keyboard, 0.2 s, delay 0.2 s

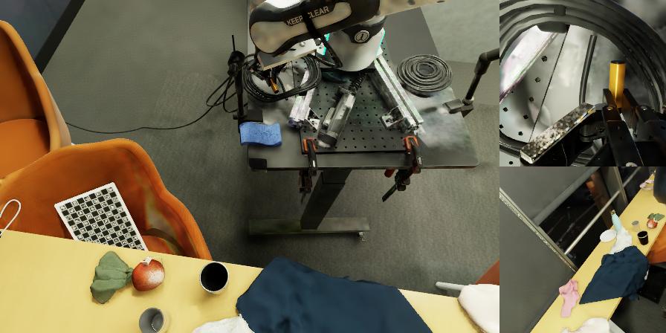R 56 694 633, 8 100 -3, -92 6 -39, 14. Camera 899, -1 89 46, 100 1 0

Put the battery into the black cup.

> x13
